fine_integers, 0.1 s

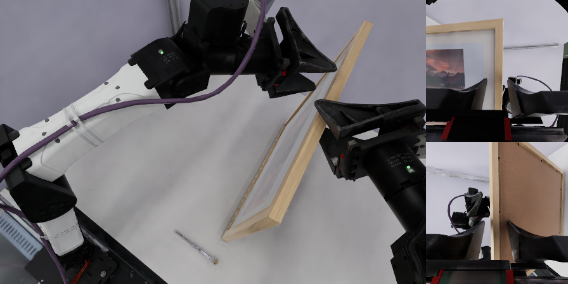R 416 -25 403, 69 68 -25, 0 -34 -94, 58. L 485 26 406, 71 -67 -20, 3 -26 97, 55. Camera 137 -6 756, 37 26 -89, 57 -82 0
41575,-2479,40325,-18146,5084,-7169,5764,48526,2594,40556,17349,5779,7074,5465

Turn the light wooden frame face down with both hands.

41609,-2523,39739,-18382,5218,-7158,5846,48525,2593,40560,17344,5789,7066,5577
